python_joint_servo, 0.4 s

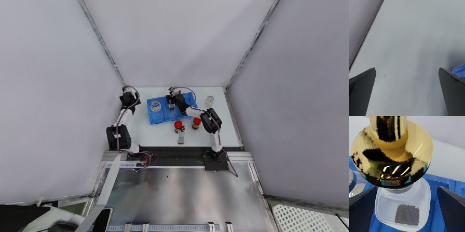R joints 38 120 81 28 10 3, 494 57 172, 86 48 -17, 48 -88 -1, 85. L joints 7 84 59 -3 -12 -5, 428 396 193, 83 31 -46, 35 -94 -1, 87. Camera -196 20 977, 52 1 -86, 1 -100 0
right.servo_j([0.663, 2.093, 1.422, 0.492, 0.168, 0.051])
right.gripper.move(0.085)
left.servo_j([0.122, 1.467, 1.024, -0.049, -0.207, -0.094])
left.gripper.move(0.087)

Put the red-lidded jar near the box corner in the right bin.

right.servo_j([0.666, 2.104, 1.411, 0.537, 0.167, 0.027])
right.gripper.move(0.087)
left.gripper.move(0.088)
